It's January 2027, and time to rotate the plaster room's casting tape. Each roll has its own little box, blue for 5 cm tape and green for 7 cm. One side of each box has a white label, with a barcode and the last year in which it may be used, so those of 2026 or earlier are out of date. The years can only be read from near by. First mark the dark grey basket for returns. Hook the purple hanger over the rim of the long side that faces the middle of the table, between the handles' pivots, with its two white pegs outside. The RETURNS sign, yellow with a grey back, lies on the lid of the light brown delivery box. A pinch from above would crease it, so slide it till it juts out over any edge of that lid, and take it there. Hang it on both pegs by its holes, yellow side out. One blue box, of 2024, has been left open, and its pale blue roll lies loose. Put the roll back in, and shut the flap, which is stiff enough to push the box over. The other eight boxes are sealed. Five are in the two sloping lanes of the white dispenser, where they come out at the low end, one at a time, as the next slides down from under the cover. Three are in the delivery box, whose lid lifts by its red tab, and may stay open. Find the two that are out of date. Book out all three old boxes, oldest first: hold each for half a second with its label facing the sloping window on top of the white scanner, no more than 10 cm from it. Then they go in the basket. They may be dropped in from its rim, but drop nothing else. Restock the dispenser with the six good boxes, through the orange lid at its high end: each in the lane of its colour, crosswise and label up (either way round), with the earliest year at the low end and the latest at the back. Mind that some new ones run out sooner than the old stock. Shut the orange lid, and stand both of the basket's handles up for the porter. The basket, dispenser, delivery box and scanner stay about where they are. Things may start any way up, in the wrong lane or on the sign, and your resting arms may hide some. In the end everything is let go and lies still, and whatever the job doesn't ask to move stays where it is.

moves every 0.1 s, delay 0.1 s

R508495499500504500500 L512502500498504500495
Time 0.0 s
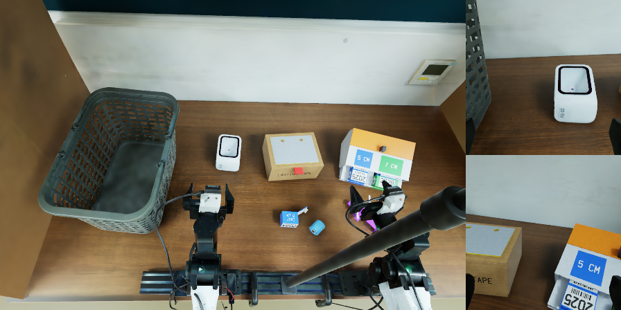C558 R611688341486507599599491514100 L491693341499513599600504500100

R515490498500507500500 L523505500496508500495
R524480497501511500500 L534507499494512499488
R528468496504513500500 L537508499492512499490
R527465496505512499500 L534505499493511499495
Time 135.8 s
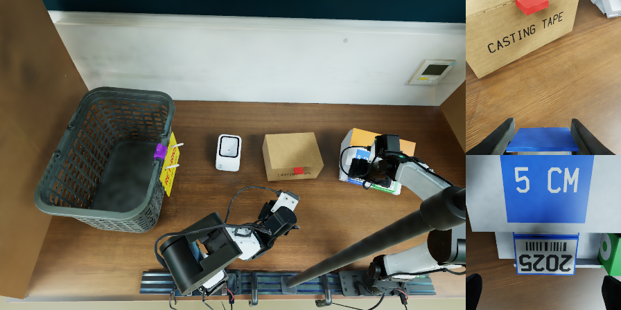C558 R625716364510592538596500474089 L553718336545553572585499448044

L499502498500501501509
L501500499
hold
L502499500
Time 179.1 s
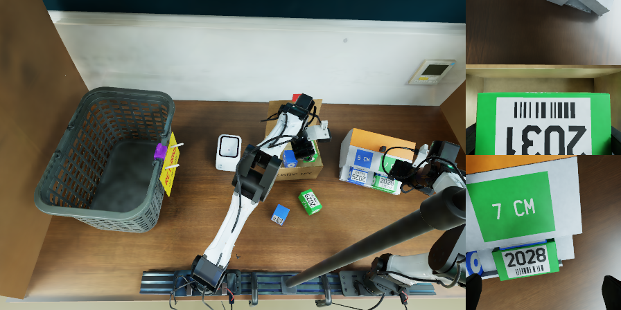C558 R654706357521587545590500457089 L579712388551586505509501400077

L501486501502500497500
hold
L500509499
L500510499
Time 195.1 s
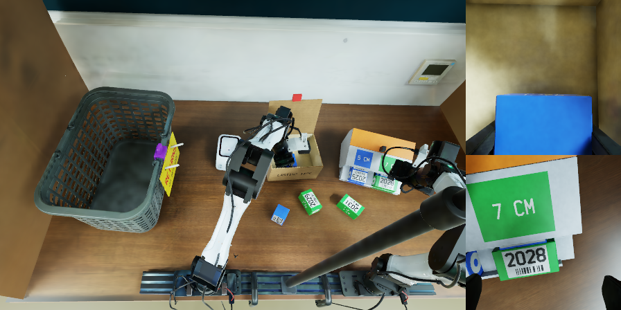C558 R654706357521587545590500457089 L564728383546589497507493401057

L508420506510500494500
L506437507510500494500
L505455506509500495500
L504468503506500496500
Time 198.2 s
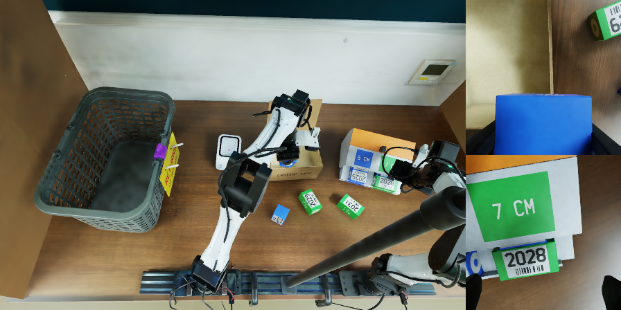C558 R654706357521587545590500457089 L555697371522598503504503400057

L474488477505503519500
L476490479506503520500
L474493476505503523500
L473501473504503528500
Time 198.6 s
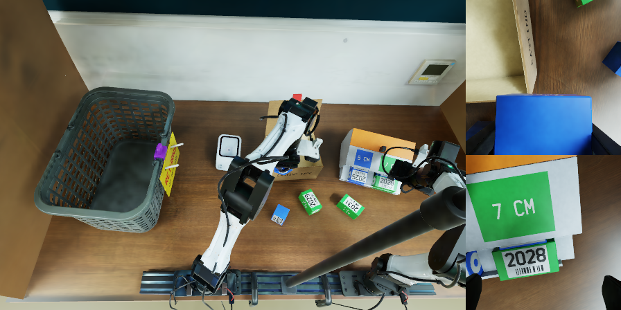C558 R654706357521587545590500457089 L549696362501600503498503400057

L475507475505504528500
L475516483506505529500
L473521488506506529500
L474527496506507528500
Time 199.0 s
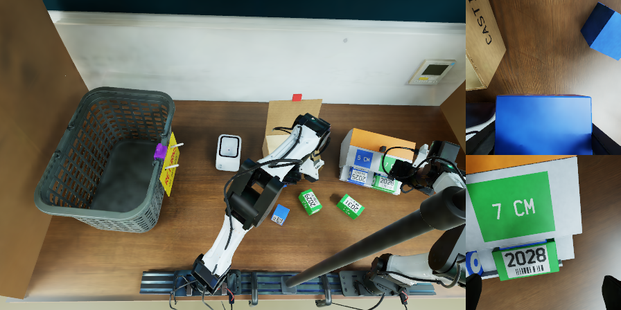C558 R654706357521587545590500457089 L545701352477597502491500400057

L475535501505508527500
L478533504505508523500
L479535505504508522500
L480533506504508520500
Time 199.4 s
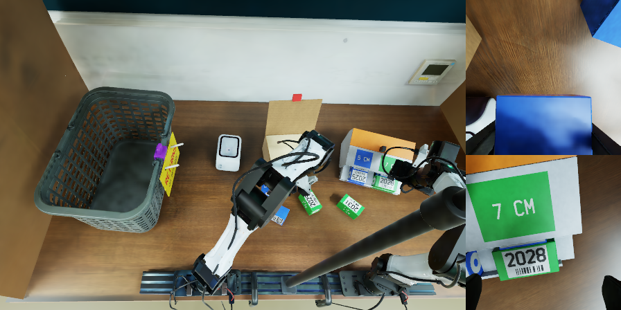C558 R654706357521587545590500457089 L541711350458591506484499401057

L482531507504507517500
L483527505503507515500
L485521505503506512500
L487520504502505511500
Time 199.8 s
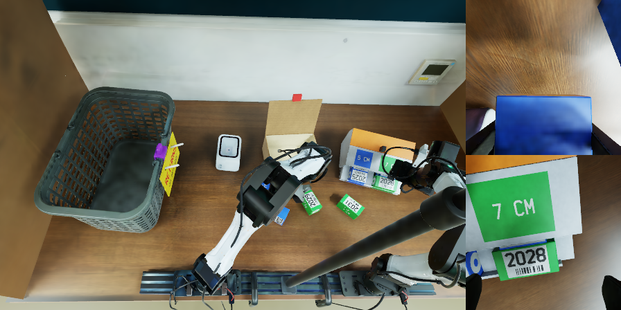C558 R654706357521587545590500457089 L539721351450586509481499402057

L488518503502505510500
L489516502502504509500
L489513501502504508500
L490512502502504507500
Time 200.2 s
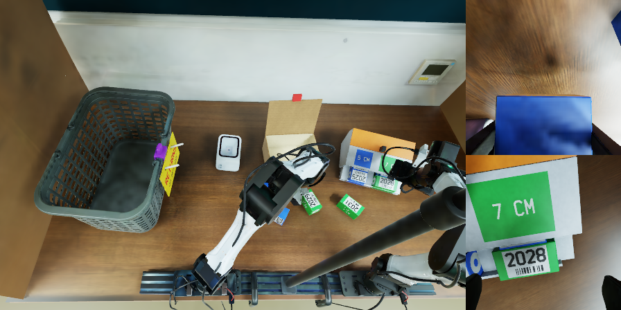C558 R654706357521587545590500457089 L539727351448585511479500402057

L489509501501504508500
L489506501501504508500
L489504501501504508500
L490503501502504507500
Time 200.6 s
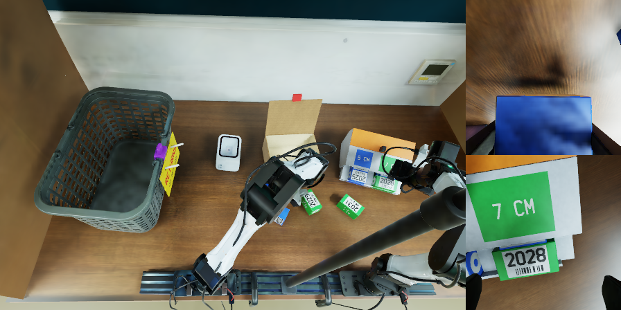C558 R654706357521587545590500457089 L539729351448585511479500402057

L490503501502504507520
L489503501501504507520
L492501502501503506511
L495501502501502504500
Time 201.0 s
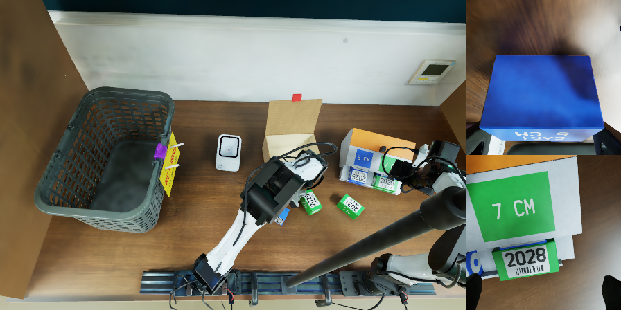C558 R654706357521587545590500457089 L537729351446583512478500402075

L496502501500502503500
L498501499
L503496498
L508490498
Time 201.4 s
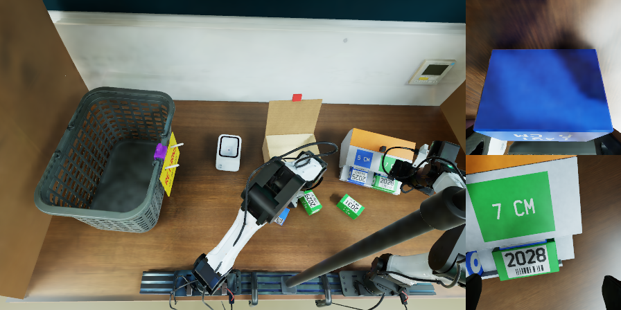C558 R654706357521587545590500457089 L536729352443581514476500403075

L511485498
L514481502502499497500
L515475503502498496500
L515470502502497496500
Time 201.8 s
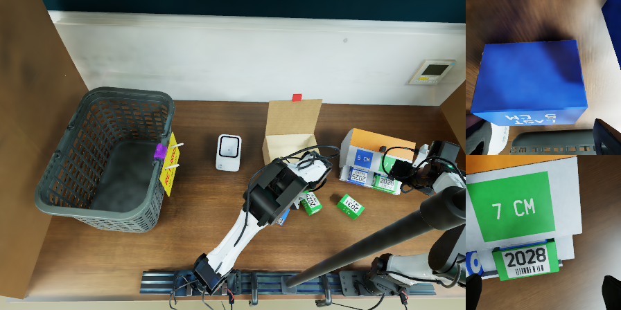C558 R654706357521587545590500457089 L537725350441579513474496404075

L516466503503497495500
L516466502504497494500
L512476502503496494500
L510484502503496494500
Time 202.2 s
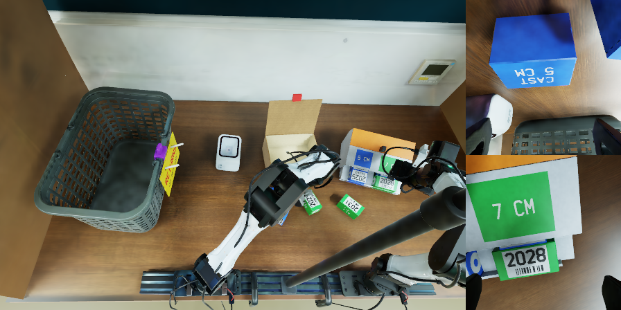C558 R654706357521587545590500457089 L540717350440578514473496404075

L508489502503496494500
L507490501503496494500
L507491501502496495500
L506491501502496495500
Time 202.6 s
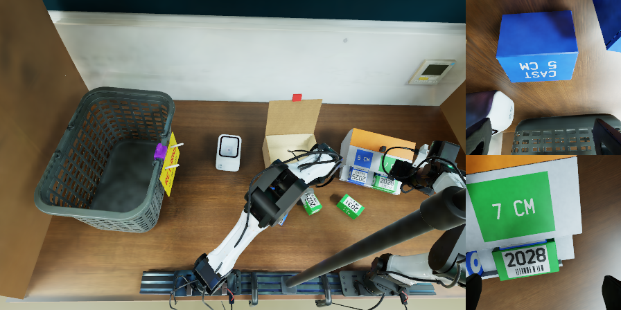C558 R654706357521587545590500457089 L540716350440579514473497404075

L505492500502497495500
L503495499501498497500
L502495500501499497500
L502494501
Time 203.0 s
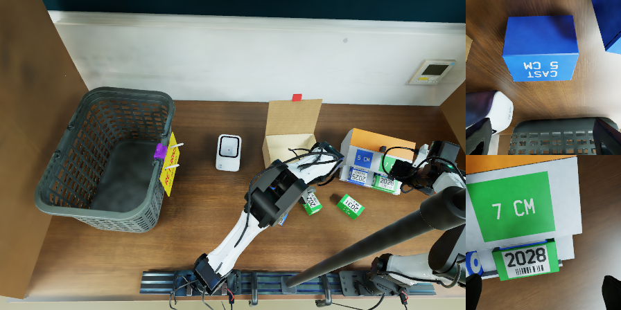C558 R654706357521587545590500457089 L541715350442580513476498403075

L501495501
L501495501
L500497501
hold
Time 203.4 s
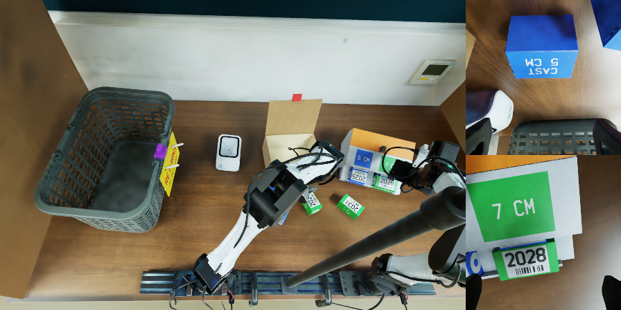C558 R654706357521587545590500457089 L542714350443581513476499403075

hold
hold
L495494500498499493500
L491488499495499485500
L486484495492499479505
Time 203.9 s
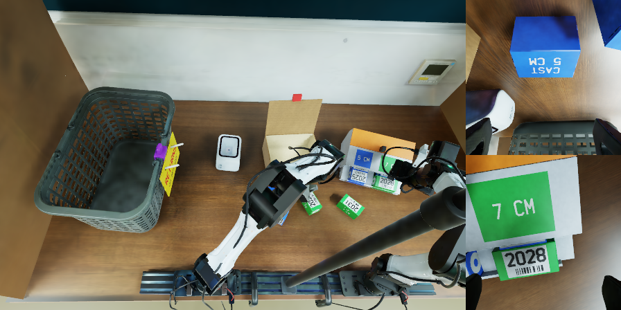C558 R654706357521587545590500457089 L543712351447584514476502403075

L481487492489500478505
L483496488487501479505
L486503484485502478500
L488507483485503477500
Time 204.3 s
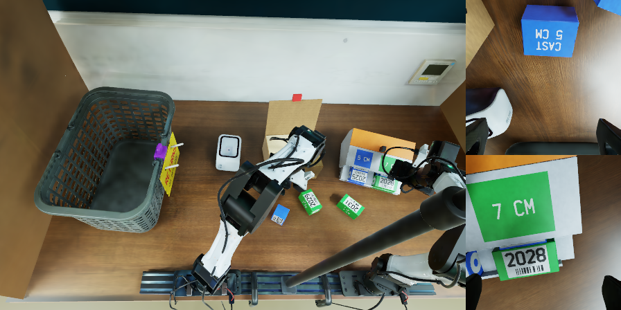C558 R654706357521587545590500457089 L537704351470595509481504402081

L490508484486503476500
L493509485487504475506
L496512485487504474506
L499515486488504474500
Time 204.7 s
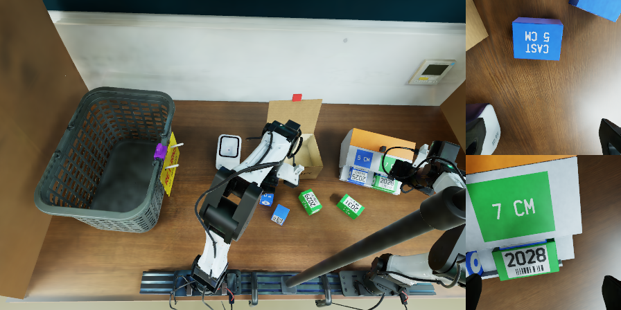C558 R654706357521587545590500457089 L533704349495600501483500401086

L501516487489504473500
L504518490490505472500
L505519492491505471500
L507522494492505471500
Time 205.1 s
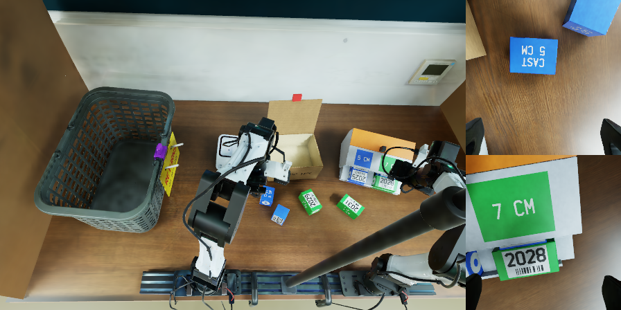C558 R654706357521587545590500457089 L531707349521598494483498401087

L508524494492505470500
L509527495493505472500
L509530495493505474500
L508532493492505478500
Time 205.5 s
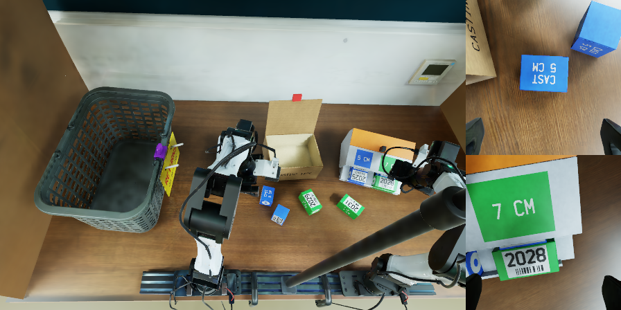C558 R654706357521587545590500457089 L532711352547588493482502402087

L506525491492505484500
L505522491493504487500
L505521493494503489500
L503523492494502490500
